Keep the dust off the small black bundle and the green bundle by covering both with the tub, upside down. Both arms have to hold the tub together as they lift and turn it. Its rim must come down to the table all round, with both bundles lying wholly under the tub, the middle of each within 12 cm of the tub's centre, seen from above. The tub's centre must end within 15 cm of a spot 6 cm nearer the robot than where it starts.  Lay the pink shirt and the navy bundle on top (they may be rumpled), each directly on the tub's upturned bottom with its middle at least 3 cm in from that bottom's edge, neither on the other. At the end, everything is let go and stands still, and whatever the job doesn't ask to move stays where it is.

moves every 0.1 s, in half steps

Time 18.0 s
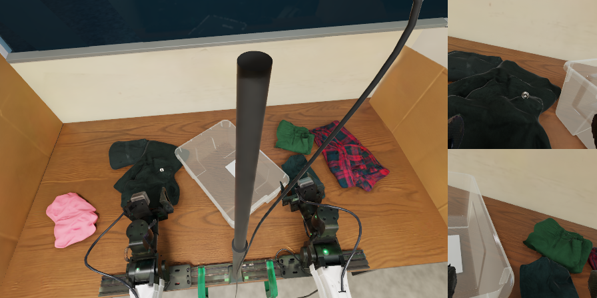C556 R553687344479511597595478523093 L430688333485514598597481518093

R499484492489504507500 L504476520506498503500
R495468486479510512500 L508454543512496503500
R484448479471510530500 L523484558485506511500
R480436478468514545500 L531516561460514521500
R484454479453522558500 L542506566443530533500
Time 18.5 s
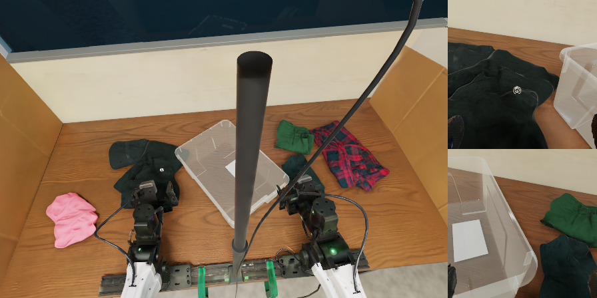C556 R549687339477533591596496526093 L434692341489530595598489515093

R482464478440528565500 L550486571436546541500
R484462480436536565492 L553466577438562541488
R481462484436542563492 L557450581443572535488
R481462488439550553489 L557444587453576528484
R479464490440554545493 L550436593462574521490
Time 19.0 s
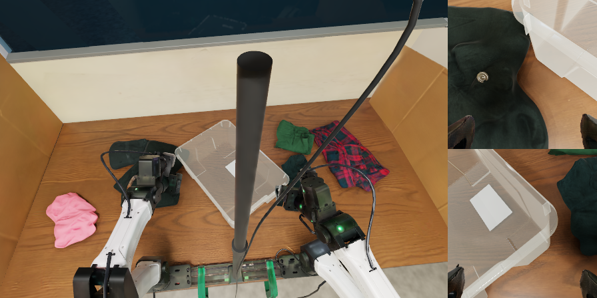C556 R545686333479570568595532496080 L443694353507578563597509477075

R478466494447560533490 L544442590467572513486
R480466498454562526493 L540448588469570507490
R480470500459566514489 L537452586476566502488
R480472500463570507492 L533456585478562498493
R478474504470570497488 L531460583482556494500
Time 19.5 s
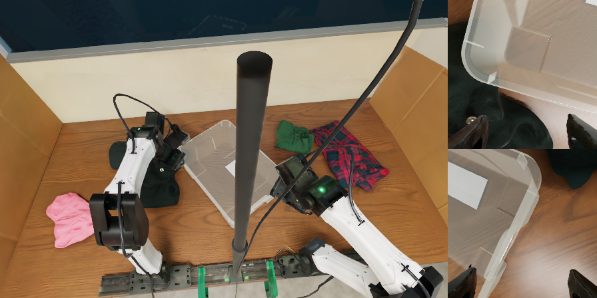C556 R541685328495593538584524451063 L449689366522594525580497440057

R477474506479572490492 L529466585487550493500
R469478511491566485500 L528474589495540490500
R462484517500560482500 L528480595501534490500
R462502517505542484500 L534498597509524491500
R462520517509526489500 L537516600515516491500
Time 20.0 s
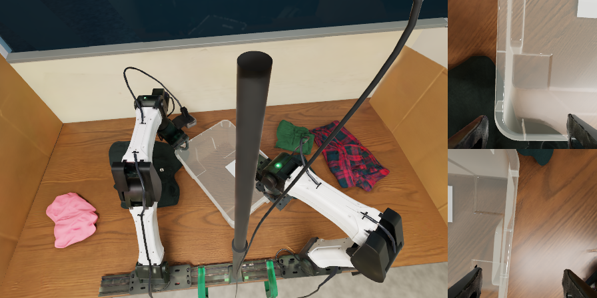C556 R534687328519596521566503425057 L452688384528595512566490426057

R477512512510514495500 L531512563511510493500
R489500511510508499500 L525500532509508493500
R497494510508504499500 L519486516509506493500
R497494508508502499500 L517482512509504493500
R497494508506500499500 L515482511509504493500
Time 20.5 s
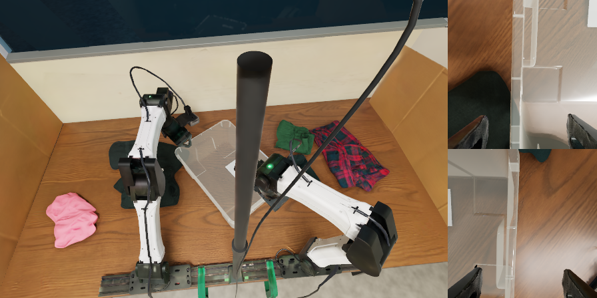C556 R533689328521595521562503422057 L454692388529595512564490424057

R495494508506500499500 L515482511507504495500
R495494508 L513484509507504495500
R495496506 L509490507504502496500
R497496506 L506502501
R498496504
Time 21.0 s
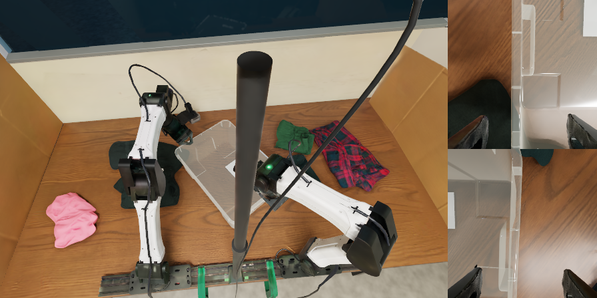C556 R533688329522595523562504422057 L456689389532594515563491423057

R496496502
R496496502
R498496502
hold
hold
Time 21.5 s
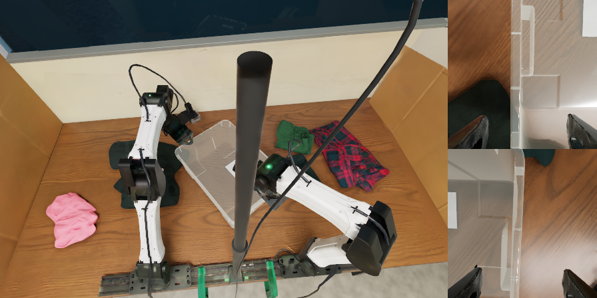C556 R532688329522595524563505422057 L456689389532594515563491423057

hold
R505530514 L508532519
R508562529500502500500 L517562536500502500500
R522582522494502495500 L522580528
R538586507489500489500 L521580512494500501500
R534566499491498491482 L514558497492498501482
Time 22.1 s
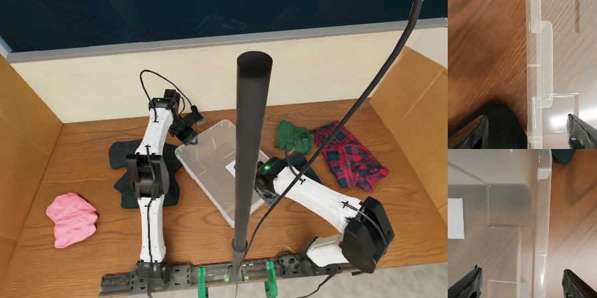C556 R532698335519595527561510421052 L460699396532593518561494421053

R528552496493498491482 L509546491490496501482
R525538494493498493467 L501536490492496501466
R523530492493498493475 L499532490492496501474
R521524492493498493475 L497526488490496501473
R517520491495498493485 L497520488492496501485
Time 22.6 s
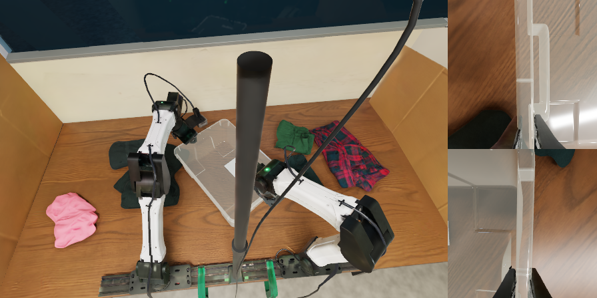C556 R533701336520595526561508421010 L461702397532593518562494422009

R515518493494498495491 L499518486492498501492
R515518493494498495491 L499518486492500501492
R515518493494498495491 L499518486492500501492
R513518493494500495491 L499518486492500501492
R513516493494500495491 L499518488492500501492
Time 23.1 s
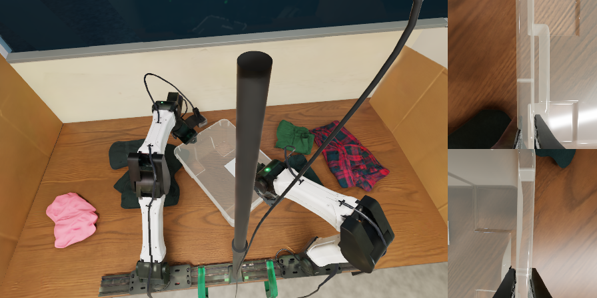C556 R533702336520595526562508422010 L461703397532593518562493422009

R514508497496496496491 L499504490496498500492
R516500501497492494491 L500490496500496498492
R517492514497484494491 L495480493500490498492
R518484526498476496491 L487474493502484498492
R518482542500466496491 L477472488504474498492
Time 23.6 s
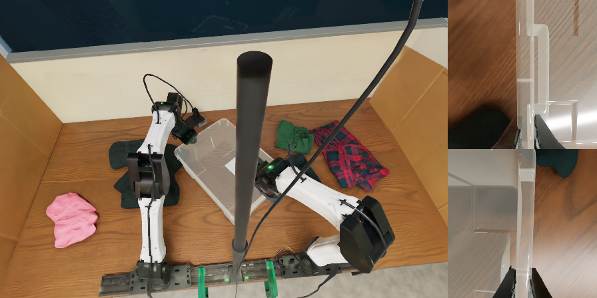C556 R536701338520594526566507425010 L461702396532593519566493425009

R517482554502458498491 L469472483504466498492
R516482566502450500491 L460472474504460500492
R514482573502444500491 L457472468502454500492
R508482587502440500491 L453472464502450500492
R506478597502438500491 L453472462500446500492
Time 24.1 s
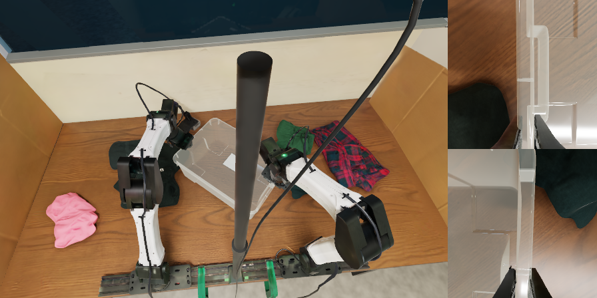C556 R543701352514594530582506443010 L456702391528592527582492443009

R503480609502436500491 L457472462500444502492
R500480614502436500491 L461472466500442502492
R497480624502436502491 L468472473500442500492
R495482630500438502491 L474472482502442500492
R492482634500442504491 L483472492504444502492
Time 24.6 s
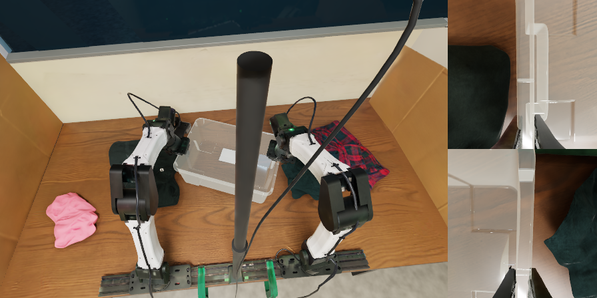C556 R546701377504595532596505472010 L451702384518593531596491473009

R492484634500444504491 L490472499504446502492
R491484628500450504491 L497472508504452502492
R487484623502454504491 L501472514506456503492
R486490613503462506491 L502478520508462505492
R485494603505468507491 L504482524510468505492
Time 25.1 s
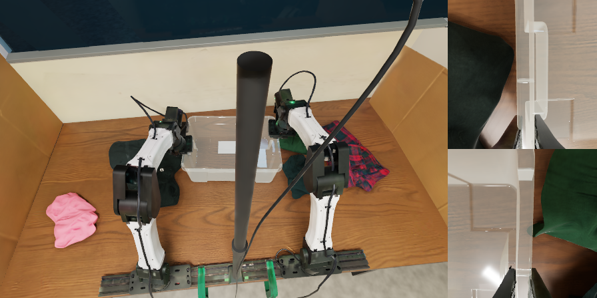C556 R547702402496595530600505498010 L453702384510594533599490499009

R487498581507478507491 L504488524510478505492
R488504563507486507491 L502496522508486505492
R493516534502494504491 L499508510501494506492
R495528514496498504491 L498518502497498506492
R495528506494500503491 L498518500497500506492
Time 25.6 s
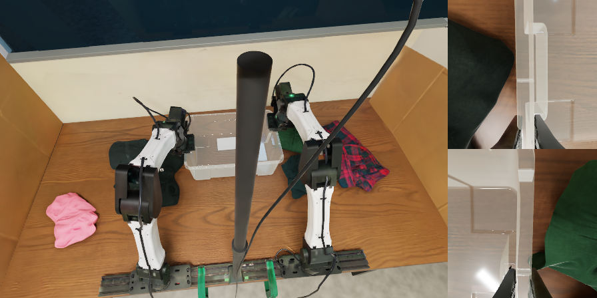C556 R546702411493594532600505506010 L454703386507593535599490506009

R496528504493500505491 L498518500497500506492
R496526504494500503519 L498518500497500506520
R496526504494502503519 L496518500495500506520
R496526502494502503514 L496514502497500506515
R496506504 L493492507
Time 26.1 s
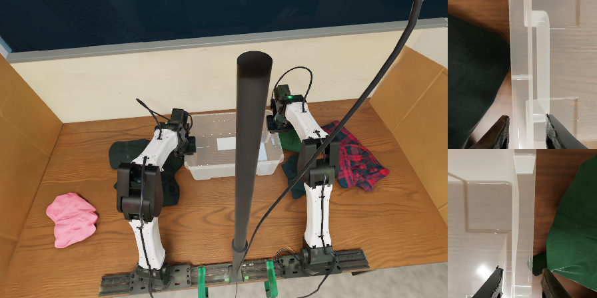C556 R546706410493595529600505506028 L455706385506594533599491506027

R496494504 L493494507
R498494504 L493494507
R498494502502500504520 L493494507502498504521
R498496500502500504520 L493494507502498504521
R498498500500500504510 L495494508502500502511
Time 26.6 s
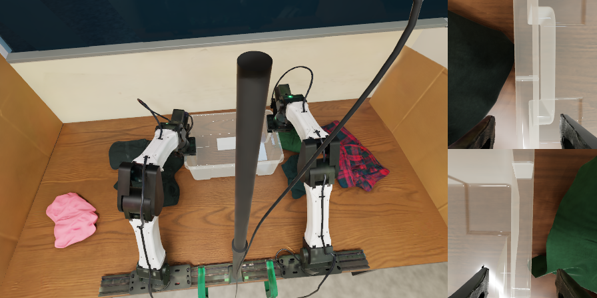C556 R546706411492595530600506506048 L454707384505595531600493506047

L497486510
L495476510508498501500
L497474510508498499500
L497476510508498499500
L497476510508498499500
L497476510506498499500
L497478508506498499500
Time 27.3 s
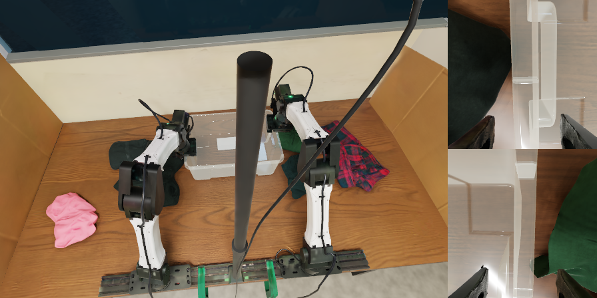C556 R546706411491595529600507506048 L454708385505595531600493505048

L499478508506500499500
L499482506
L500486504
L500492502
hold
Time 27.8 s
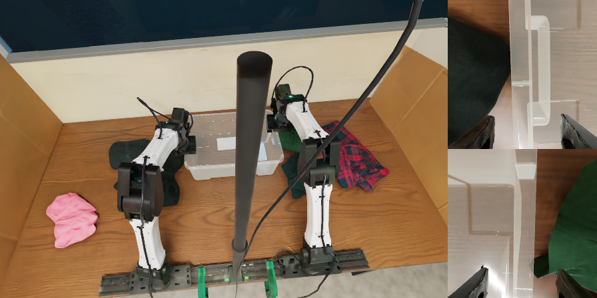C556 R546705411491595530600507506048 L455705386505594533600493505048

hold
hold
R503486490 L498480482496500502500
R504472480496500498500 L495458465494500501500
R504456478 L497434466
R503438486 L498420478504502500500
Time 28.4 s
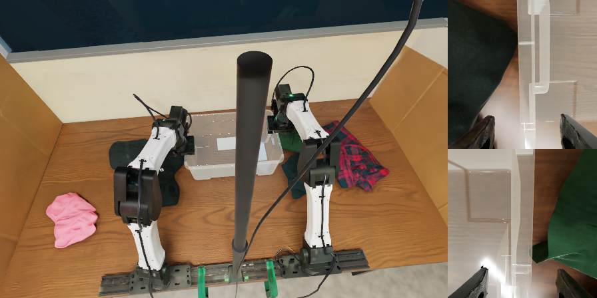C556 R547705408492597524600507505048 L454698380504595530600494506048

R505428490508500501500 L470434495506502501500
R507420491510500501500 L441454505506502503500
R522418496512506499500 L392492519501496506500
R538422501514510497500 L363516528497492506500
R561444509513524493500 L353536531493490505507
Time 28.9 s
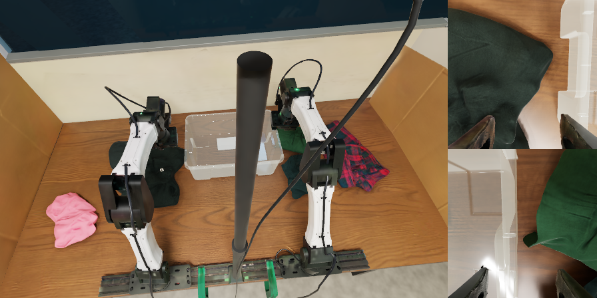C556 R550696407493596525600507502048 L436687384500593537599496511049

R579464513511534491500 L353558531488492505507
R585486513509540489512 L357578526480492502509
R585502511507540487512 L359580526480492500506
R574516508505532488509 L363574528484494499505
R564534500501526490500 L367572529488496499500
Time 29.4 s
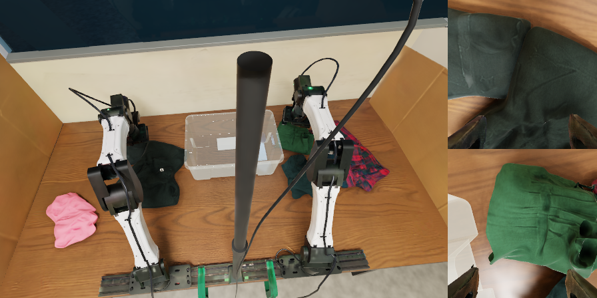C556 R565696411503595531598504480062 L404693390492594532598501521060

R555544491495516492500 L381568532492498497500
R548544484493510493500 L395566533494498495500
R531532487492504495500 L440558521494502495500
R517524487494502495500 L477554508493504493500
R505518490494500495500 L502546502493504493500
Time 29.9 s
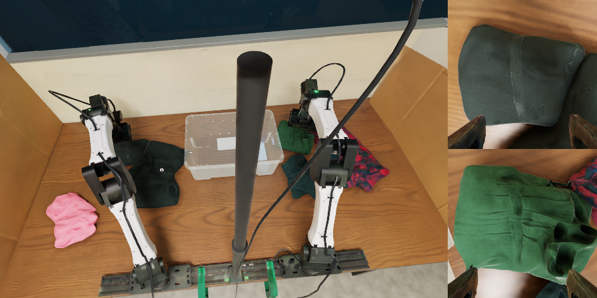C556 R572700410505595530596503474063 L387697395490594533597502524061

R503518490494498495500 L506544503493504493500
R503518490494498495500 L506548501491502491500
R503518490494498495500 L506548501491502493500
R503516492496498496500 L506544499493502493500
R501510494 L504528498494502495500
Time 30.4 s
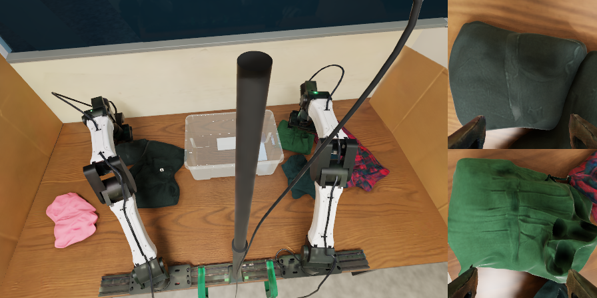C556 R572702409506596528596501474063 L388701395492595531597500523061

R500504498 L502516498
L502512498
R500494502 L500508498
R500494502
R500494500
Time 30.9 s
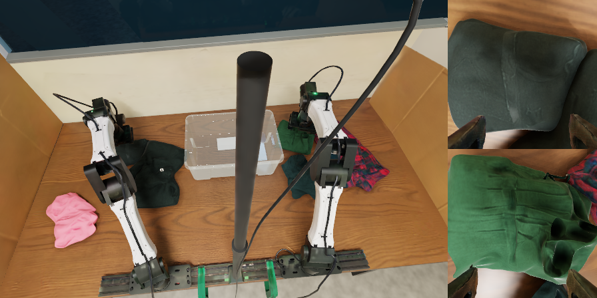C556 R573703409507596527597500474063 L388702395494595529598500522061

R500494500
R500494500
R500494500
R500494500
R498494500
R502526520504504500500 L487536513504504502500
R508558541510506501500 L476570526508510505500
R512596529500508500500 L477614508496510500500
R510634505484508501500 L481640482483508492500
R509630491480508502500 L488618477485504493500
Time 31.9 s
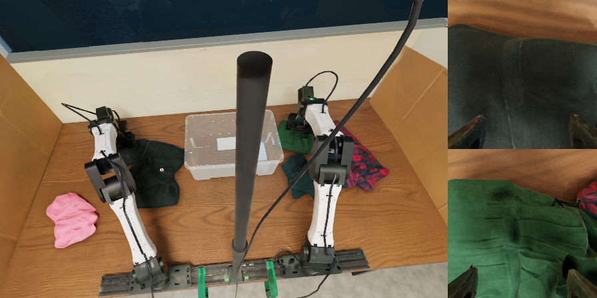C556 R573713415508594532597501474063 L384718398494595530598500518061

R507604491484508503500 L493580485492502495500
R507570493492506501500 L499544494
R506558497494506501500 L500532498
R507556491492506501500 L503534494
R507554491492506501500 L505538490
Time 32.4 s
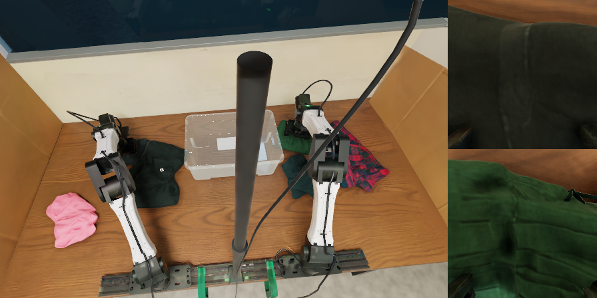C556 R573721415508595531596501473063 L383725398495595530598500517061

R505550490492506501500 L505536488
R507544491492506501500 L505532486494500497500
R505540490492506501500 L505532484494500497500
R505538490492506501500 L505532484494500497500
R505538490492506501500 L505532484492500497500
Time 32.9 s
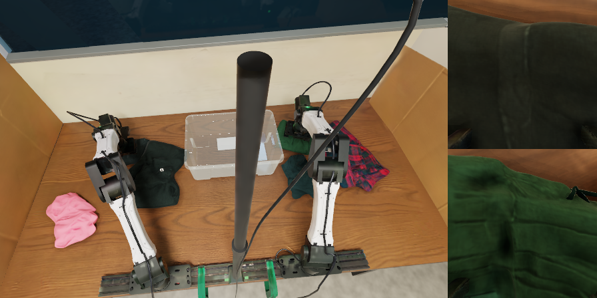C556 R573722415508595531596500473063 L383725399494595531599500517061

R505538492492506501484 L505534484492500495485
R505536492492504501484 L505534486494500495485
R505532490492504501476 L505534484492500497475
R505532490492502501484 L507534485492502497482
R503532490492500499472 L509536485492500497470
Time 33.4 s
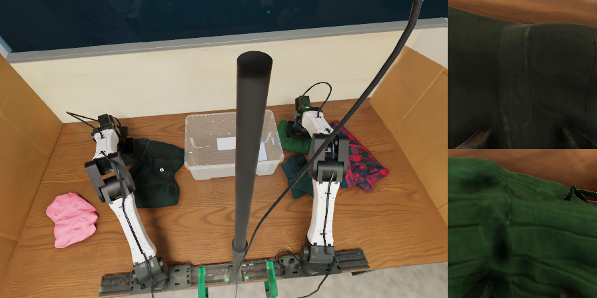C556 R574723415508595531596501471035 L383725399495595532599500517038

R501532490492500499477 L507536485492500497474
R503532490492500499467 L507536485490500497463
R503534490492500499467 L507538485490500497463
R501518484490500501467 L504522480488500495463
R502504478486500501490 L500508476484500495490
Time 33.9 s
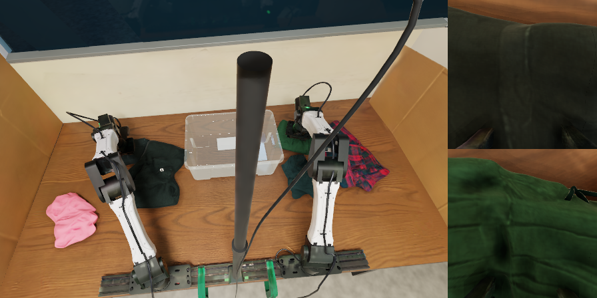C556 R574723415508595530596501471034 L383725398495595530599499517038

R502482478486500501490 L489484487490500497490
R502462480488500501490 L476460504498500500490
R501438490 L464428519511500507490
R500412502502500500490 L457400532525498512490
R502382526514500499490 L465370529533498515490
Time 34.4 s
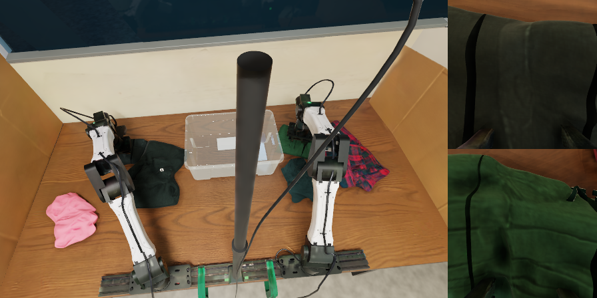C556 R574719407508598516596497471034 L381722397497596527599499517037

R501358552526500498490 L478348522537498517490
R502386548526500498490 L486354519533500515490
R501424534520500498490 L491372513527500512490
R501454516512498499490 L493406511519500510490
R499458514510498499490 L495430508515500507490
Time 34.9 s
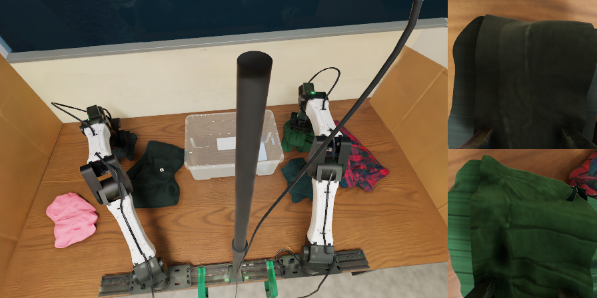C556 R574709412508597522596499470034 L379711399492593535599502517037

R499454516512498499490 L495434506514500505490
R499452516512498499490 L495436506514500505490
R499458514512498499490 L495434508514500505490
R499468508508498499490 L495442506512500505490
R498474504506498501490 L496462504508500503490
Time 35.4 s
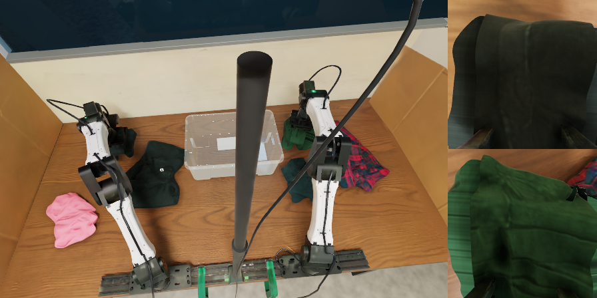C556 R574706414508597525596499470034 L378704400491591540599503517037

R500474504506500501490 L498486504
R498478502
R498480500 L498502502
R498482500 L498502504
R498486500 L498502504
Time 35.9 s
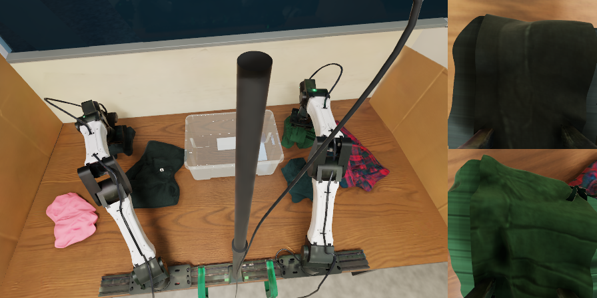C556 R574704414508596527595500470027 L378702400490590541599503517037

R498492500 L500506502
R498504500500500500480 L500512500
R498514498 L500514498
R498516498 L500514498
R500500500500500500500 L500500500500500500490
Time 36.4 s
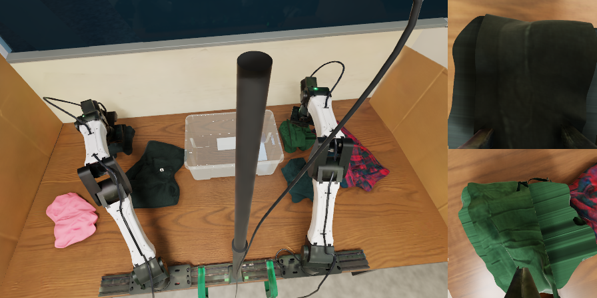C556 R574701414509595529595500470000 L378701400490590542599503517037

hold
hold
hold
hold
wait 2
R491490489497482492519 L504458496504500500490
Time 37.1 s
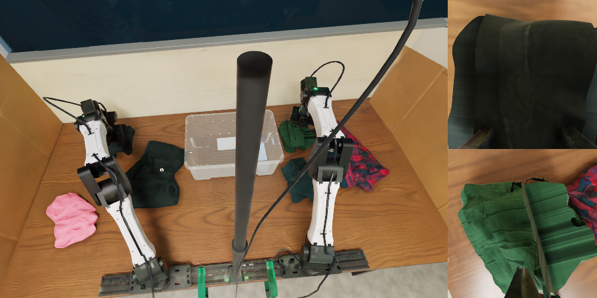C556 R574701414509595529596500471003 L378701400490591541599503517037

R480480478491464483519 L507414491508502503490
R472470475492458481530 L518370477518502504490
R462464481496458482519 L527340464528504504490
R467474491499470486527 L557344425524504502490
R481484492499482490519 L579364395518504498490
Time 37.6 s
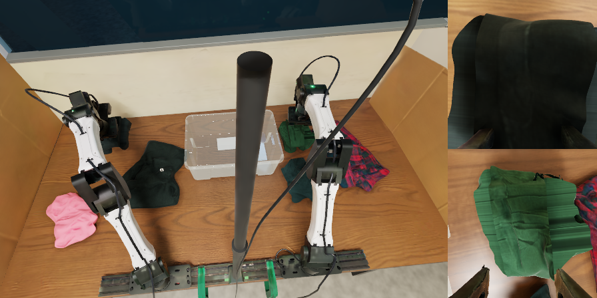C556 R570696412510595529599492489051 L383680391490587549599502516037

R493496493497490494516 L601412378507504491490
R495504493496494496508 L609450377499504488490
R494502495498494498500 L619482378493502485490
R494502497 L627494379489502483490
R494502497 L635500385489500483490
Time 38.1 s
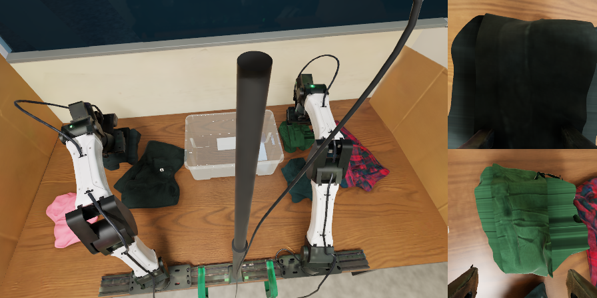C556 R570695411511595528599491492063 L404669365497588547599496514037

R494504495 L634502389491498485490
R494504495 L636514395489494485490
R496502498 L633524399487492487490
L630536411487488489490
L628546419487486491490
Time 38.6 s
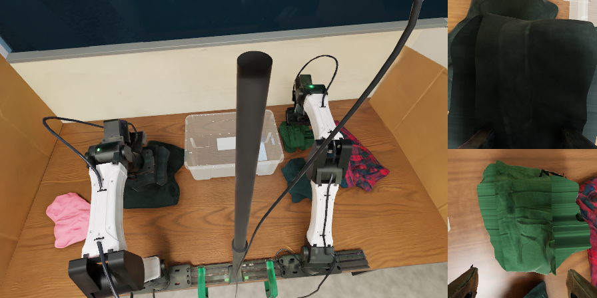C556 R570696411511595528599490494063 L433669346506590543599489510037

L630558435487484491490
L631566447487484491490
L631582471489486493490
L630592487491486493490
L618610504490488497490
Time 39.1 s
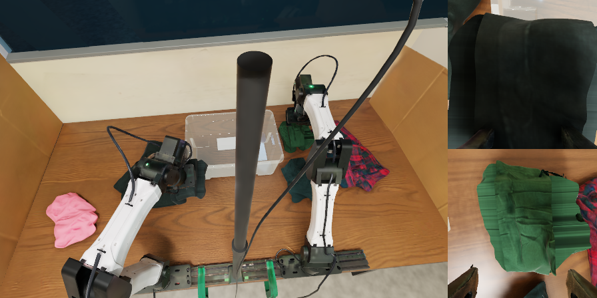C556 R570696411511595528599490494063 L465680340515590540598481505037

L607630515488490501490
L577646517485492507490
L555648517485494509490
L516634495483494515490
L494620477480496516490
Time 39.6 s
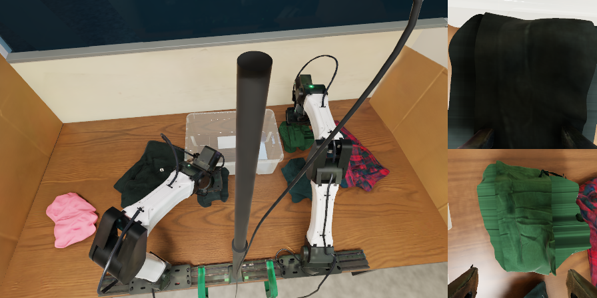C556 R570696411511595528599490494063 L481704345516593534598481506037

L482582472487496515514
L486552479493496511511
L489532485497496510509
L489528483497496510500
L488530481495498510500
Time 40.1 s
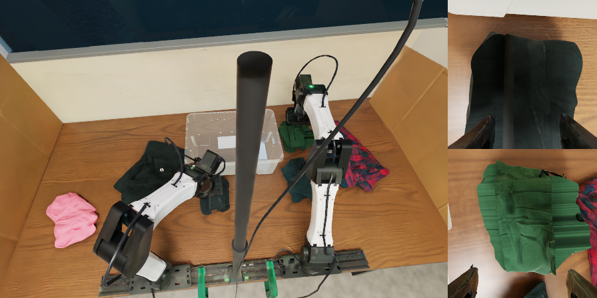C556 R570696411511595528599490494063 L481709344514594532598483507048

L488530481495498510500
L500500500500500500500
L500500500
hold
hold
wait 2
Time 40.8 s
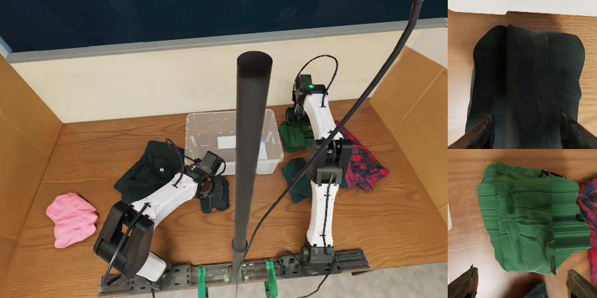C556 R570696411511595528599490494063 L481709344513594532598483507048

R504532500499494488523 L494474481496504502500
R506564503498488476523 L487452463492506505500
R510584499494490477510 L483424484498516498500
R514580501491492483500 L488402525511528485500
R521568508495496492500 L471412558518546475500
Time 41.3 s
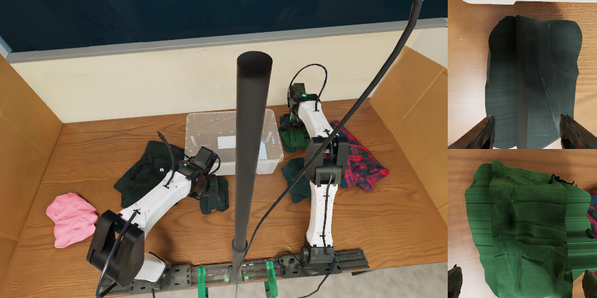C556 R570705414518593532598482497085 L476701341515595527599484502048

R523576510493498493500 L450432572521560470500
R524586502488500495500 L437446577529570468500
R522590498486500497500 L439450579537578467500
R520578496486500497500 L438460585549582470484
R523566494488502497500 L436464591559584471484
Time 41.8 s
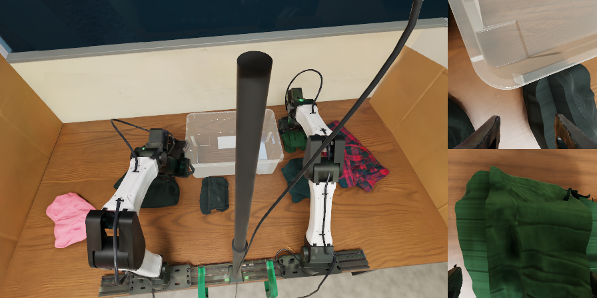C556 R570713417519593533598481499085 L457694358542584533589468469036

R523554492490502499494 L435468605576582477476
R523546490490502499494 L435472619590580480484
R521544488488502499474 L452490616596574486483
R519542488488502499476 L466504609599566491490
R517542489488502499460 L490522587583552495489
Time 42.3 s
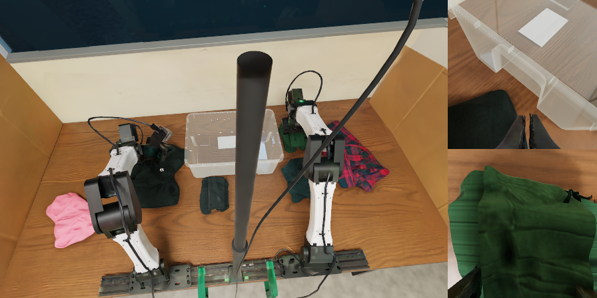C556 R571715417519593533598480499049 L443696384564556552566494425003

R517540489490502499467 L502534572565540496495
R515536489490502499460 L517550558541528494500
R513534489490502499467 L524566550525518492500
R513534491492502499467 L533570531507512493500
R511532491492502499467 L543572512491510491500
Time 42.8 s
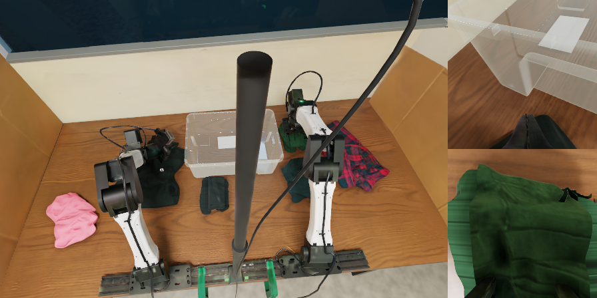C556 R571715417519593532598480499034 L443708397571542557556515419000

R511532489492502499490 L540546500489508491500
R511532489492502499490 L524524500493506493500
R511532489492502499490 L510508501497504494500
R511532489492502499490 L508506501497502494500
R511532489492502499490 L508506501496502496500
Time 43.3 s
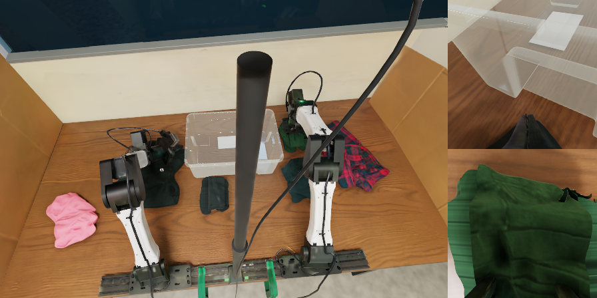C556 R571715417519593532598480499034 L447712397572543554555512417000

R511532489492502499490 L508506499496504496500
R511532489492502499490 L508506499
R511532489492502499490 L506500501
R511532489492502499490 L506496501
R511532489492502499490 L504494502
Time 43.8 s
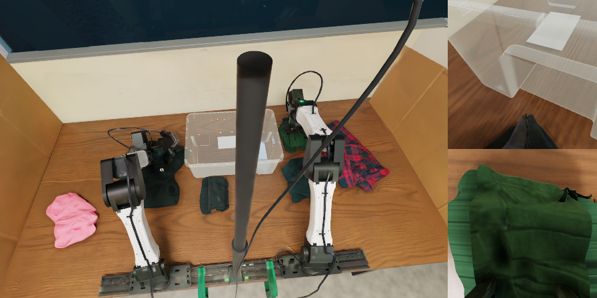C556 R572715417519593532598480499034 L447712397574542553554510417000

R511532489492502499490
R511532489492502499490
R511532489492502499490
R511532489492502499490
R505516484488502499490
R502500482484502499490
